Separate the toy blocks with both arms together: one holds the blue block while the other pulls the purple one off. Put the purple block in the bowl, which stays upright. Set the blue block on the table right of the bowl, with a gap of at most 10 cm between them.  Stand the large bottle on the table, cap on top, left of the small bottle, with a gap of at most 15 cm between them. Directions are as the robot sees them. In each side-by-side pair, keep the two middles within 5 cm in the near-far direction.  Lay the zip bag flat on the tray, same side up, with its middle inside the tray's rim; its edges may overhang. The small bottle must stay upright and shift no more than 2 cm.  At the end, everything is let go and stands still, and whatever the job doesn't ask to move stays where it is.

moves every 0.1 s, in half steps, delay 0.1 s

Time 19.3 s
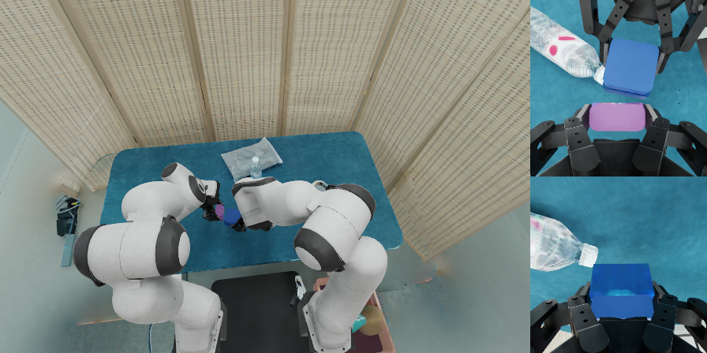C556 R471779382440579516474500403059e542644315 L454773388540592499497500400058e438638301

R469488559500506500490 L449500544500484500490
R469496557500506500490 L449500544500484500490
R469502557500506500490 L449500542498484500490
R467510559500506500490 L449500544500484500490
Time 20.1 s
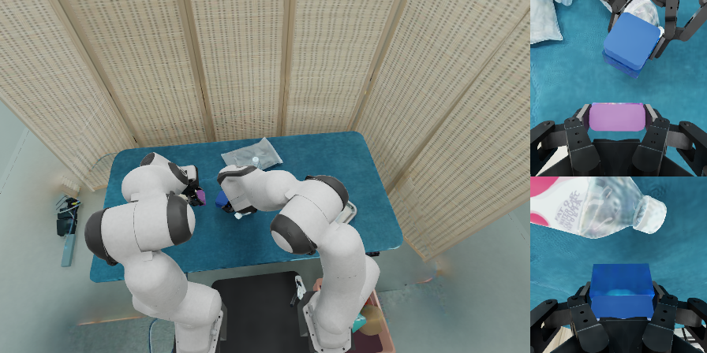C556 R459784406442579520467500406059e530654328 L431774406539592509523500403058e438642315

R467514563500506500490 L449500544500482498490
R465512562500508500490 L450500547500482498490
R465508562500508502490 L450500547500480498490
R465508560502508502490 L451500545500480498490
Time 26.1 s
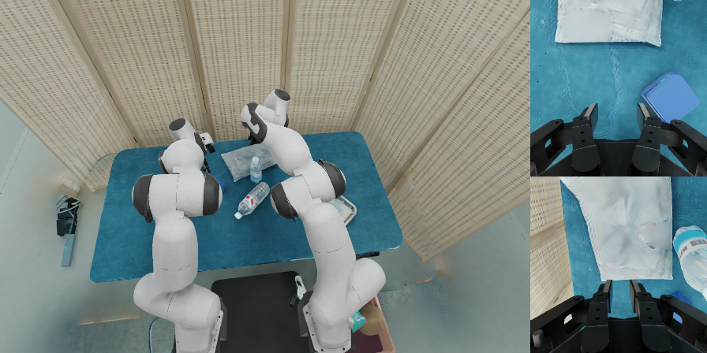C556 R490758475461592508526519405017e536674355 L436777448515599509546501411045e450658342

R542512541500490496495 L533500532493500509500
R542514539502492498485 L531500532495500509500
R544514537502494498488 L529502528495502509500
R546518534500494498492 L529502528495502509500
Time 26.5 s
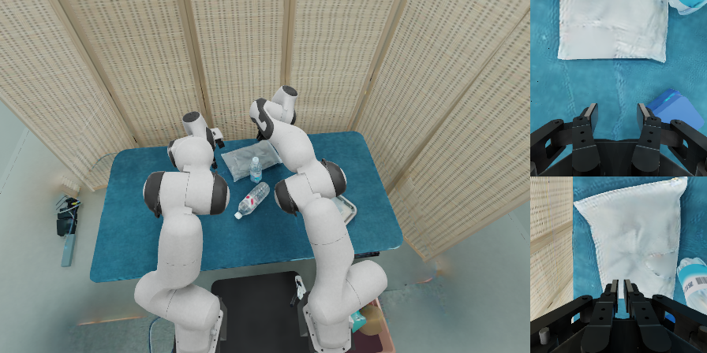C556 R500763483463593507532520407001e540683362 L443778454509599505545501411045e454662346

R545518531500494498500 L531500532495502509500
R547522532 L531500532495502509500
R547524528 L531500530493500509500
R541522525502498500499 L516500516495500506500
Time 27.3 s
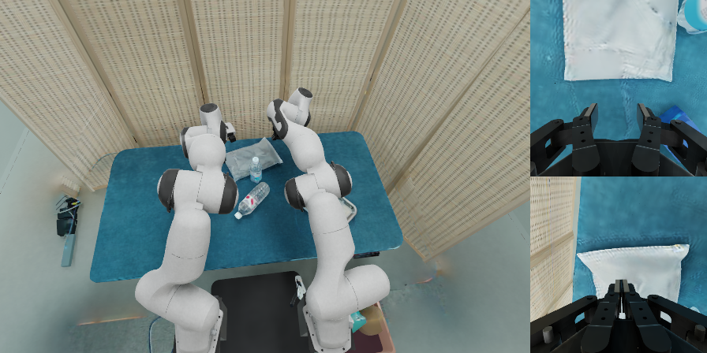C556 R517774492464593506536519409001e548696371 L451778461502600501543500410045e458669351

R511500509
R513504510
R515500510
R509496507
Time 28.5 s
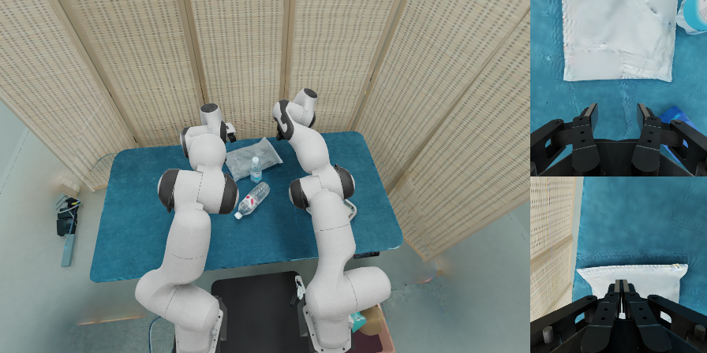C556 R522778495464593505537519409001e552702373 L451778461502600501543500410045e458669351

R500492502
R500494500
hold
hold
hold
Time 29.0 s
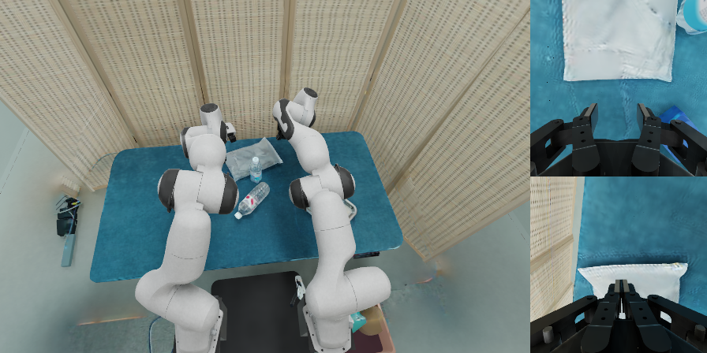C556 R522777495464593505537519409001e552702373 L451778461502600501543500410045e458669351

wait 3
R500512500503500494499 L502512500
R500524500506500487499 L502526500
R498546500511500477499 L502550500
R498558498515500472499 L502564502
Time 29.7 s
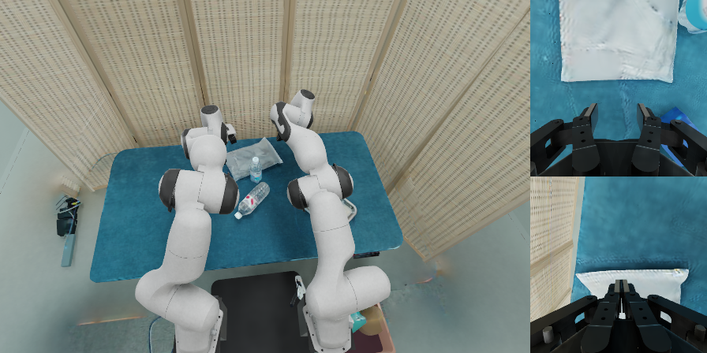C556 R522782495472596509539520410001e548701372 L451783460502600500543500410045e459671352

R500562498513500473499 L502564502
R502550496508500481499 L502552504
R506530501505500489499 L502532504
R508522503503500494499 L502526504
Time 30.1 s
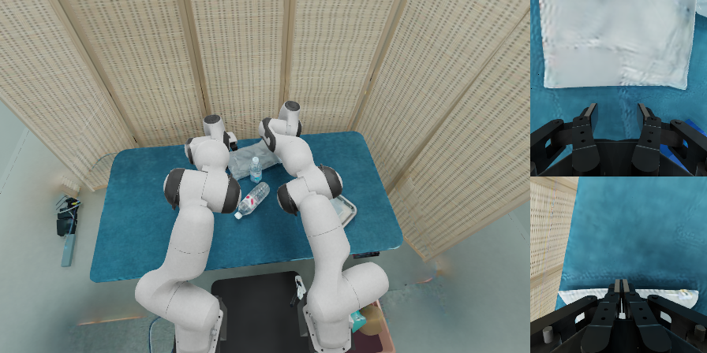C556 R522793495487598516542520412001e541701370 L451794460502600501543500410045e460676355

R504524502 L500526502
R502524502502500498499 L500528502
R502520504 L502522504
R500510502 L502512504
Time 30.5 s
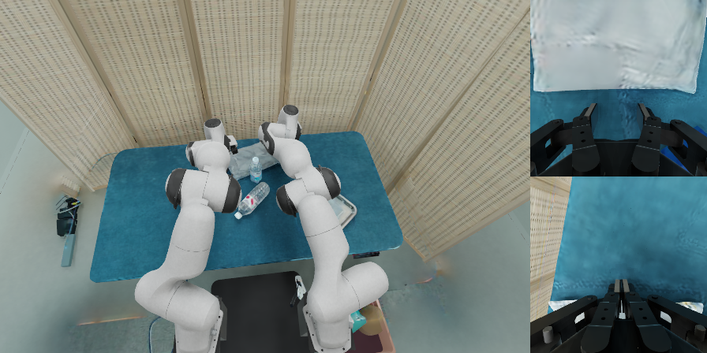C556 R523797495488598517543521412001e540702370 L451799460502600501543500410045e460678357

R498508502 L502510504
R500510502 L500514502
R500512502 L502516502
R500512504 L502514504
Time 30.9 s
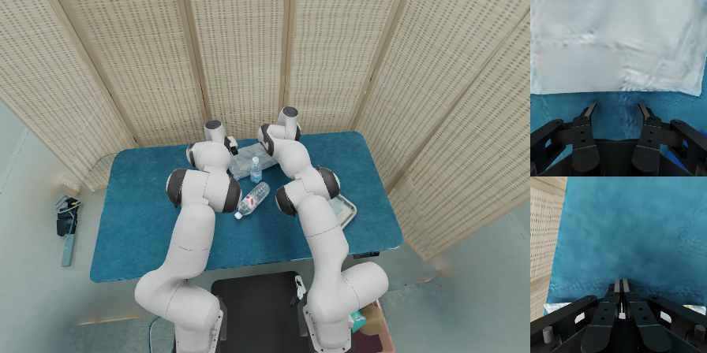C556 R522799494489598517543520412001e540703370 L451802460502600501543500410045e460679357

R500510504 L502510504
R500508504 L502508504
R500508502 L502508504
R500508502 L502508504
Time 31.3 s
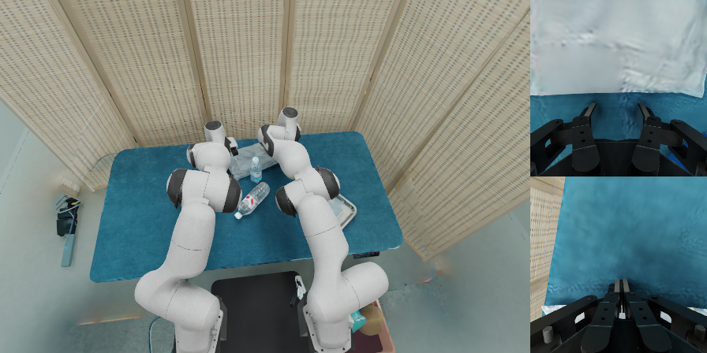C556 R522800495488598517543521412001e540703370 L451802460502600501543500410045e460680358

R500508502 L502508504
R500508502 L502508504
R500508502 L502508502
R500508502 L502508504
R500508502 L502508502
R500498502 L502500502
R500490502 L502490502
R496492500 L506490505
R491494495 L511494507
R487502492 L515502506
R485502494 L515504508
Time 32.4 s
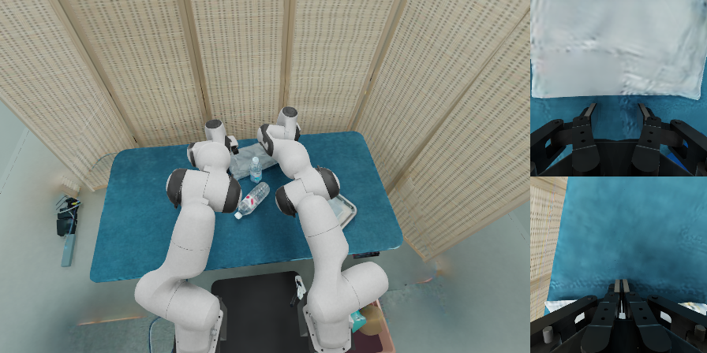C556 R521798494488598517543521412001e540702370 L453800461502600501543500410045e460680358

R489500495 L511502507
R489498493 L511500507
R485498492 L515500508
R485498494 L515500508
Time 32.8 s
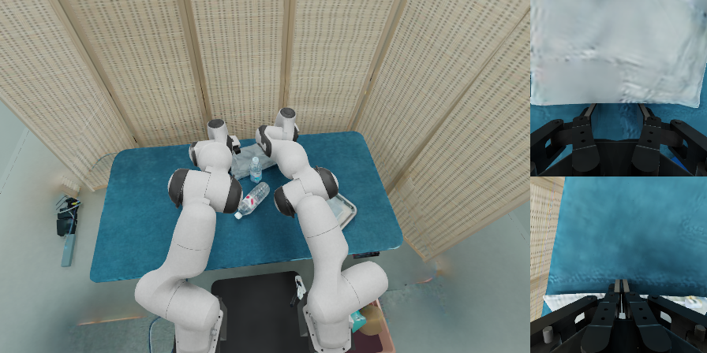C556 R520798493489598518543521412001e538702369 L454801462502600501544500410045e460681358

R485500494 L515500508
R484500496 L515500506
R484500496 L515500506
R484500496 L515500506
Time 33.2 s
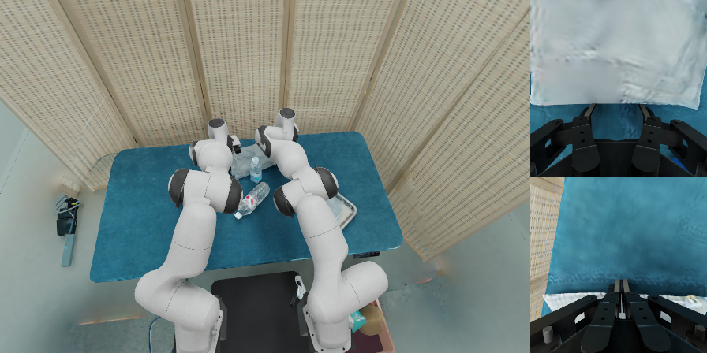C556 R520798493489598518543521412001e538701369 L454801462501600500544500410045e460681358

R484500496 L515500506
R484500496 L515500506
R484500496 L515500506
R484500496 L515500506
R484500496 L515500506
R482492500 L513492510
R479486504 L511486513
R477468509498502502499 L508468521
R476456513 L505454525
R479436508498504502499 L507432525500506498500
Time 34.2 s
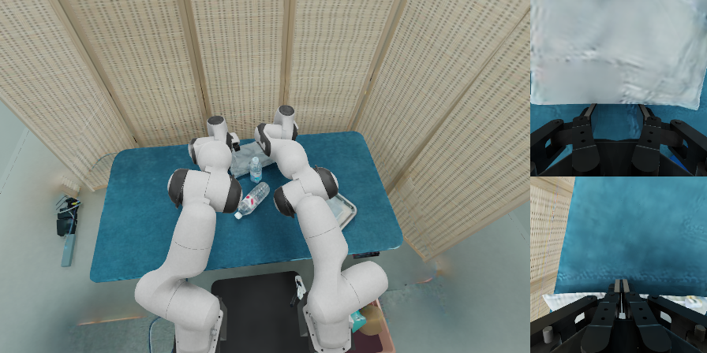C556 R518793496490598518542521412001e538700369 L453795465501600501544500410045e459680358

R484424498498506502499 L508418521500508498500
R487412488498510502499 L510408519500510498500
R488406484498512502499 L510406519500512498500
R490410483498510502499 L512408517498512498500
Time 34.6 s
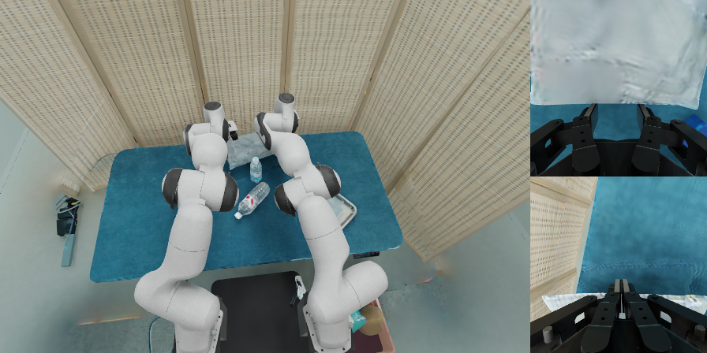C556 R519774496491598519535521409001e539693367 L452777470501600501537501407045e457676356

R492414485498508502499 L514412516498512498500
R497424488500508502499 L525420513498510498500
R503430488500506502499 L533428510500508498500
R513444489 L544442505
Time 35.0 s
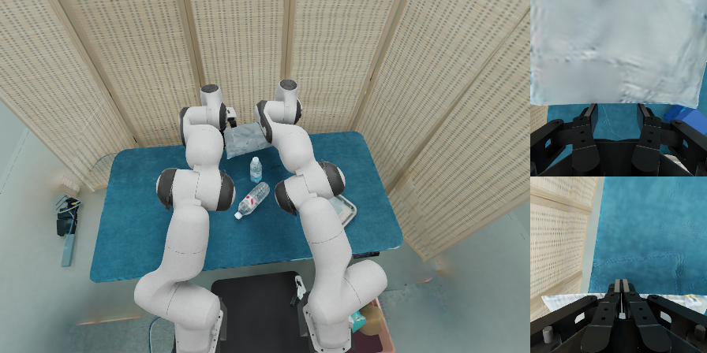C556 R522757494493598520530521407001e539684363 L453760472501600501531500405045e456673354

R519450492 L550448502
R529462495 L563460497
R533470496498496504499 L569466494500498498500
R539480496498494504499 L578478489500494498500
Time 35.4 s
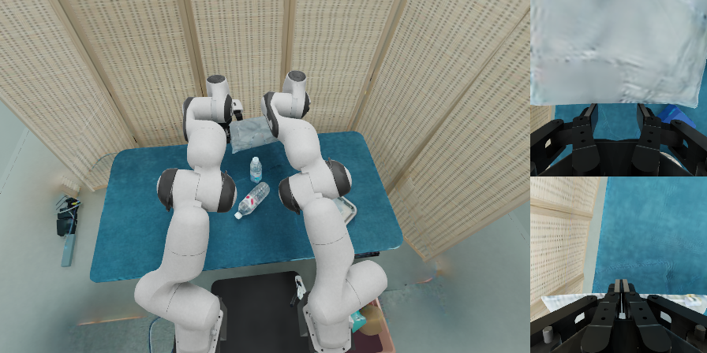C556 R531749493493598519530520407001e543679362 L463751472501600501531500405045e458671352

R540484499500492504499 L580482487500494498500
R516492498500494504499e520488500 L555490492
R516492498500494504499e522490501 L553490492500496498500
R524488499500492504499 L564488489500494496500
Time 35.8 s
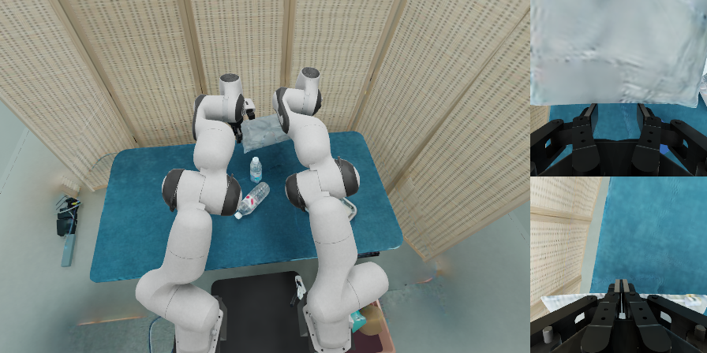C556 R541747494492598519534520408001e548677362 L473749469501600501536500407045e461670350

R525490497498494504499 L561488491
R525494493498494504499 L562490487500496498500
R521496494500494504499 L562494485500494498500
R515496494 L553494490
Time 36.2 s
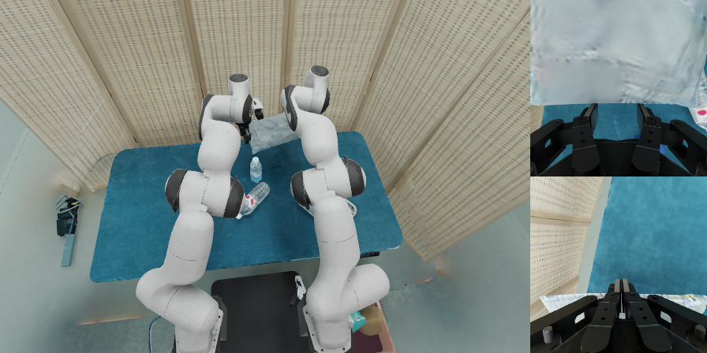C556 R551745493492598518538520410001e551676362 L484748467502600500540500408045e464669349

R521498488500496504499 L558496487502498498500
R518500486500494504499 L556500482500496498500
R535506478500494504499 L571504474
R541508473498496504499 L578506471502498498500
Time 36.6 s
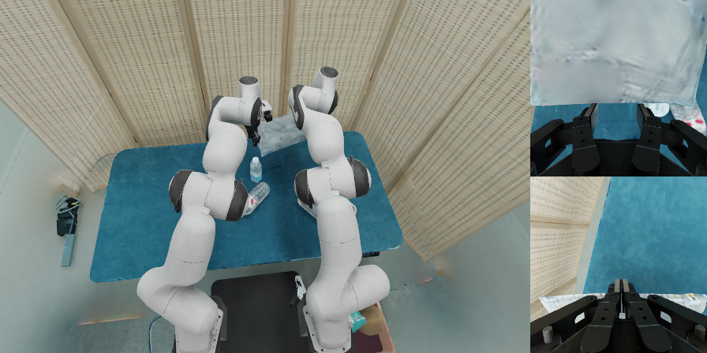C556 R561745491491598518540520411001e554672360 L495748462501600500541499409045e467667346

R530514467500496504499 L564514467
R522518464 L556518466502498498500
R523524458 L557522462
R526526453 L559524458
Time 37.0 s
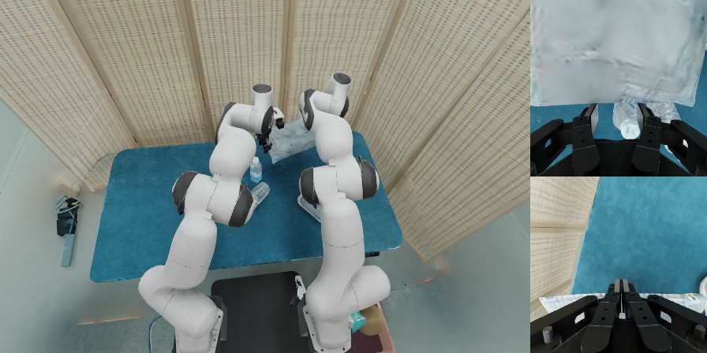C556 R571750484491598518542520411001e557667356 L505752454501600500543499410045e470665342

R524528452 L555526458
R522530450 L553528458
R522530450 L553528458
R522530450 L553528458
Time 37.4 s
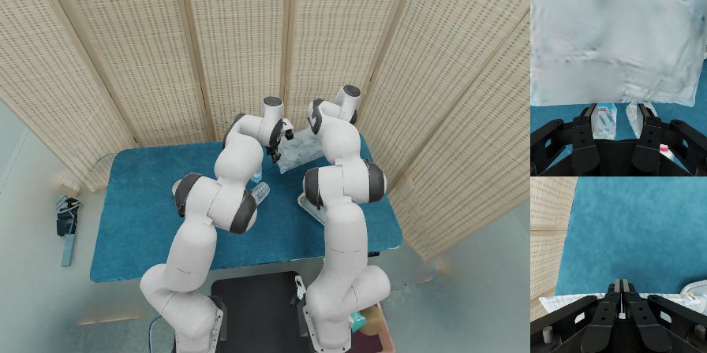C556 R580756474491598518542520411001e559661352 L514759444501600500543499410045e473662337

R522528450 L553526458
R522530450 L553526458
R522530450 L553526458
R520530450 L551526458
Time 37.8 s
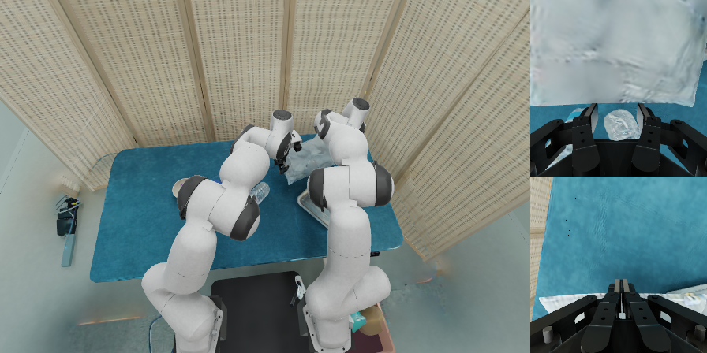C556 R588763464491598518542520411001e561657348 L523766434501600500543499410045e475660333

R518528448e520482480 L549526455
R518528448e521482478 L547526455
R518528446 L548526453
R516530446 L548526453
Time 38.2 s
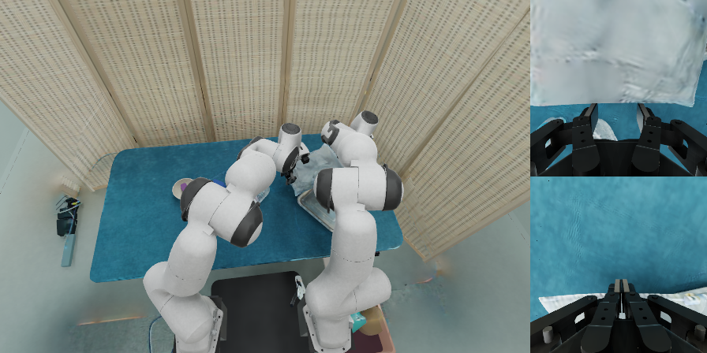C556 R596769453491598518542520411001e564654344 L531772424501600500543499410045e477659330

R514530445 L544524453
R514528445 L544524453
R513528443 L544522451
R513530443 L542524450
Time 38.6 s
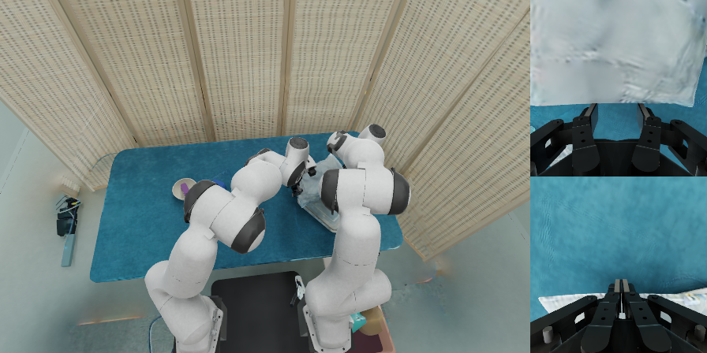C556 R603776442491598518542520411001e567652341 L537779412501600500543499410045e480658327

R513530443 L542524450
R512528445 L542524450
R512528445 L542522452
R510526451 L539520458
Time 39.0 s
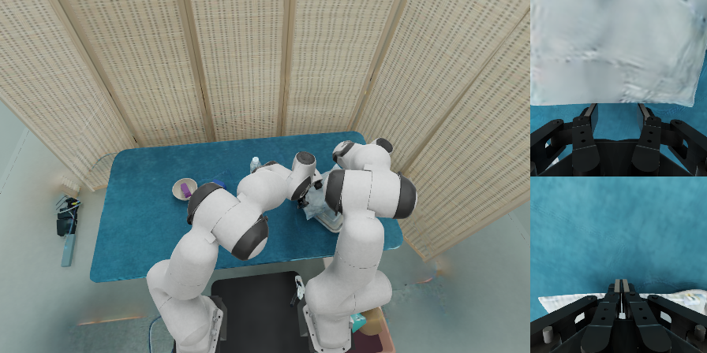C556 R609782430491598518542520411001e569651339 L543785401501600500543499410045e482658324

R502518466 L531510473
R497516477 L526512485
R494520481 L523514489
R496524479 L526518487
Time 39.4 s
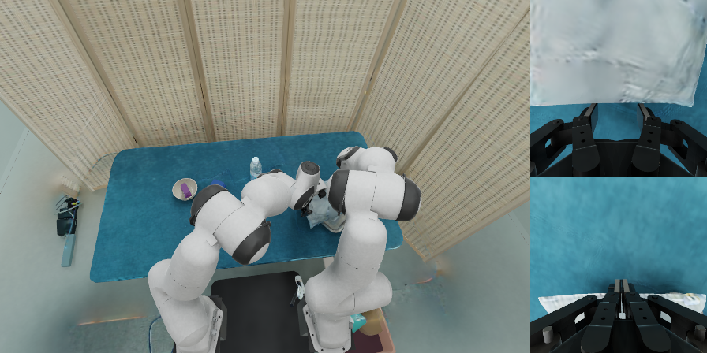C556 R611786424491598518542520411001e571650338 L546789395501600500543499410045e484658322

R493516487 L523510495
R488512499 L518506504
R486514500 L515506506
R488520499 L518512504
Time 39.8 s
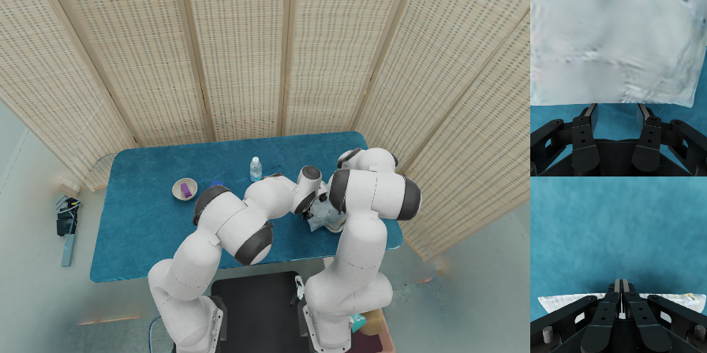C556 R612789422491598518542520412001e571651339 L547792393500600500543500410045e485659323

R490518499 L518510504
R488516501 L517508506
R488516503 L517508506
R488514501 L517506506
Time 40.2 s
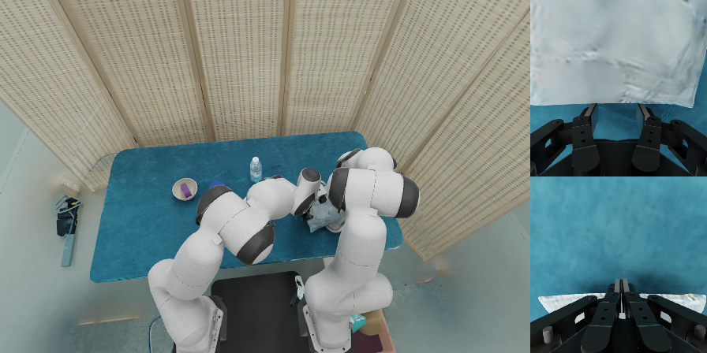C556 R612792422491598518542520412001e572652341 L547795393500600500543500410045e486660323

R488508501 L517502506
R488504501 L517500506
R488504499 L517500506
R488504499 L517500506
R488504499 L517500506
R488504499 L517500506
R488504499 L517500506
R488504499 L517500506
R490502501 L512500503
R494502503 L506498501
R499502506 L494496495
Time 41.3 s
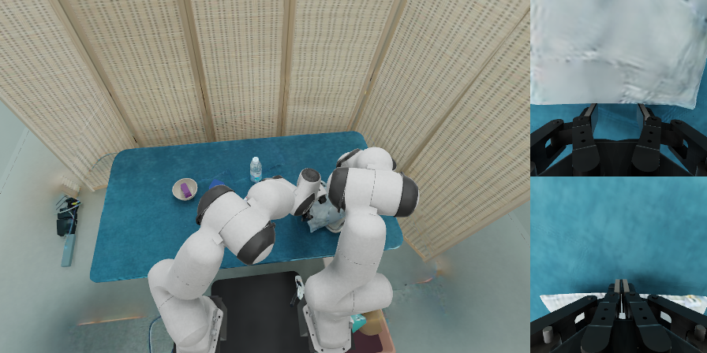C556 R612792422491598518542520412001e572653342 L547795393501600500543500410045e485660323

R507502507 L483492490
R515500510 L483462490
R517498508 L489436495
R511500507 L494442497
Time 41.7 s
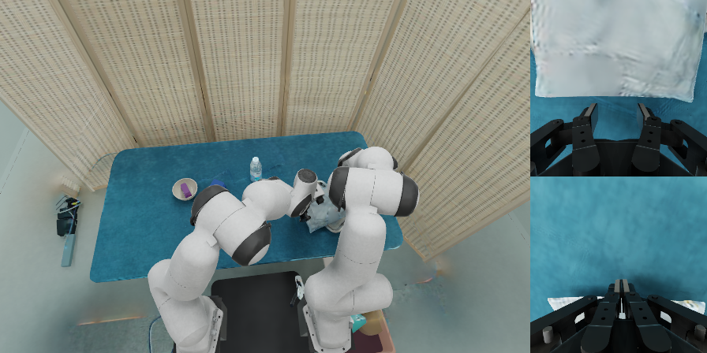C556 R614792423489598518542521412001e572653342 L544788392503600501543500410045e482656321

R511490505 L476460501
R513478506 L461474504502498500500
R511460505 L443476509502494498510
R507450505 L434484511504492496510
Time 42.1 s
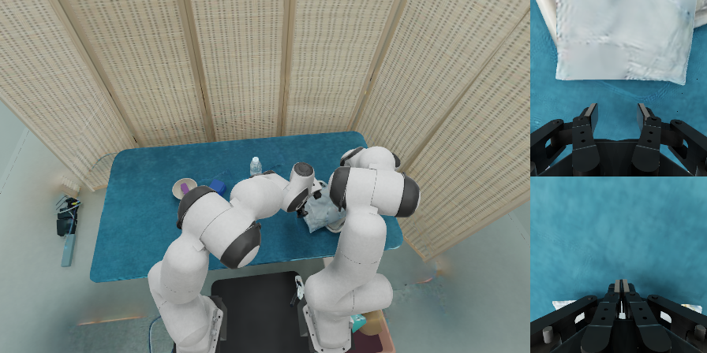C556 R616788424489598518542521412001e573652340 L537781392503600502545500411048e475651318

R506448503 L430500512504490498512
R506450501 L432502512504490498506
R504472498 L434494511502490496510
R502492498 L432492512503490494506
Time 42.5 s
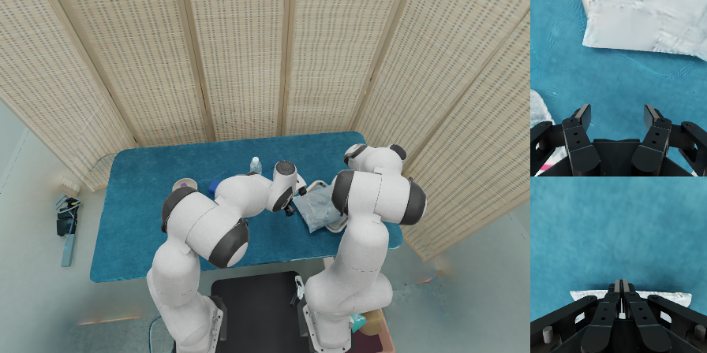C556 R616778425489598518542521412001e572649336 L522781395505600504552501415063e468647316

R504506498 L430496510505488494509
R504502502 L435498509505486494506
R504498504 L435498507505486494516
L435496509503486494512
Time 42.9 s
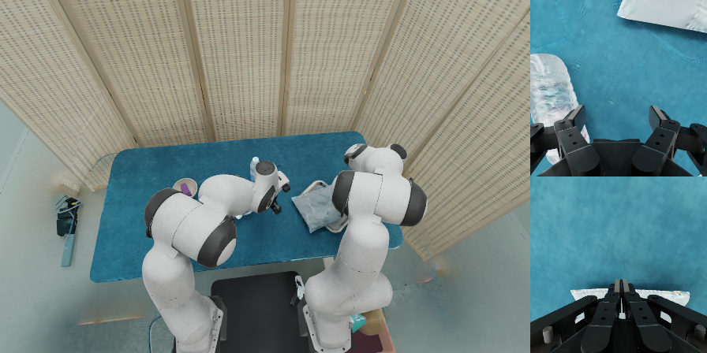C556 R616779425489598518542521412001e572649335 L507780397508599508561501421076e461644314

L432496510503484494509
L435494509505484494500
L465496504504492496500
L470498503502494496500
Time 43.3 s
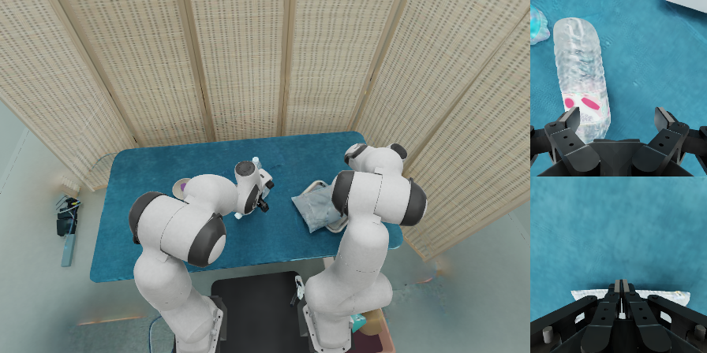C556 R616779425489598518542521411001e572649335 L494779399510599512570501428085e456642313

L469498507500490496500
L455498507502490496500
L476496501
L488496501502496496500
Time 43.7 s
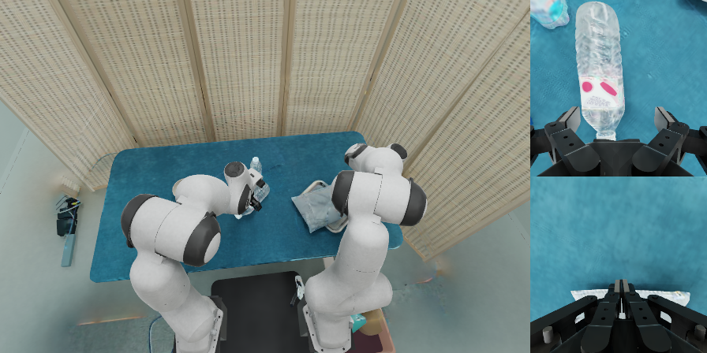C556 R616779425489598518542521411001e572649335 L487779399512598513574500433085e453642312

L485498504500494496500
L477498503502494498500
L482498502
L488498503502498498500
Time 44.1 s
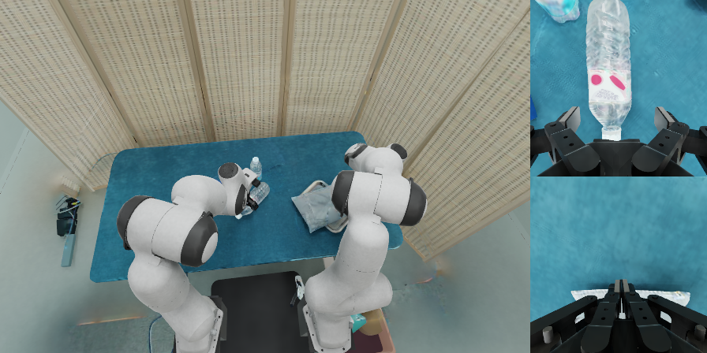C556 R616779425489598518542521411001e572649335 L484779400513598515577499436085e452641311

L487498505500496498500
L485498504
L488498501500498498500
L494498501
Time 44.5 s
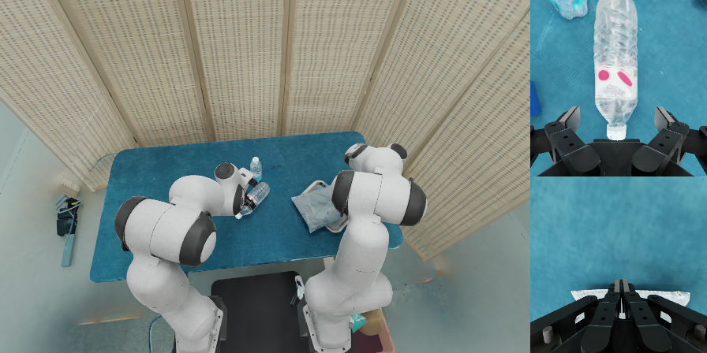C556 R616779425489598518542521411001e572649335 L481779400514598515578499438085e451641311

L498498502
hold
hold
hold
hold
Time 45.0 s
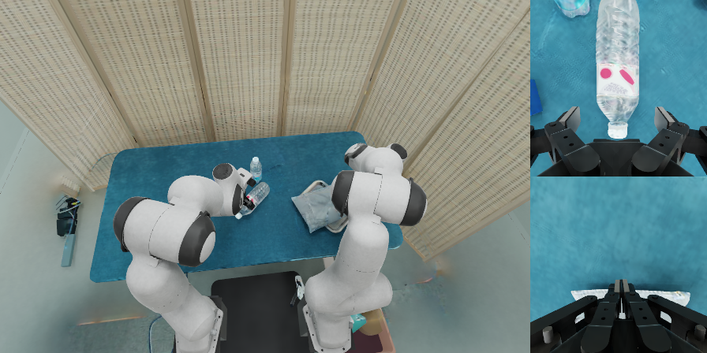C556 R616779425489598518542521411001e572649335 L481779400514598516578498438085e451641311

hold
hold
L503514506
L509530511
L512550516
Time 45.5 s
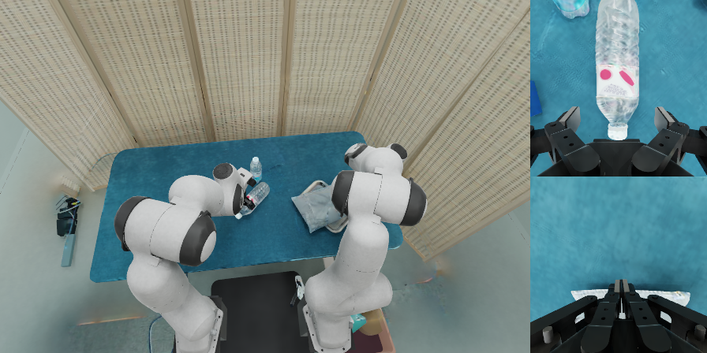C556 R616779425489598518542521411001e572649335 L481781401514598515578498438085e453642313

L515552514
L511538511
L507528511
L503524508
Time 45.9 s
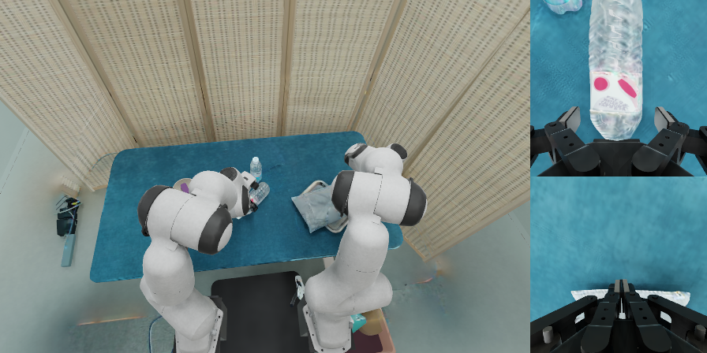C556 R616779425489598518542521411001e572649335 L484790403514598515578498438085e460646321

L501526506
L504522504
L504516504
L502514504
